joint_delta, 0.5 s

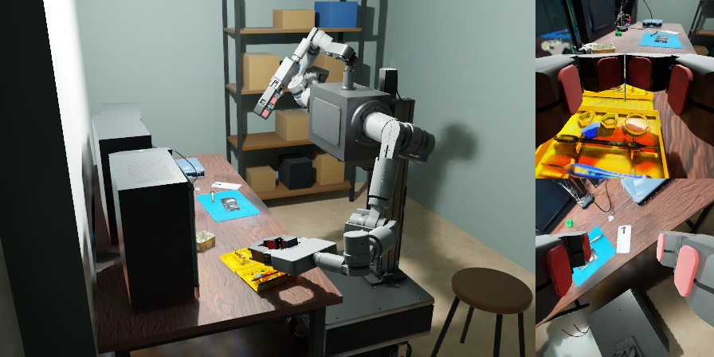R joints 141 30 -36 -116 -18 -124 -80, 182 -510 340, 57 -2 -82, -52 -78 -35, 106. L joints -111 -72 57 -72 -81 111 85, 466 300 83, 29 -93 -24, -96 -29 -3, 1. Camera 935 1680 852, -32 -88 -34, -94 34 0

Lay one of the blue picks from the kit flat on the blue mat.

L569376588204519427288499
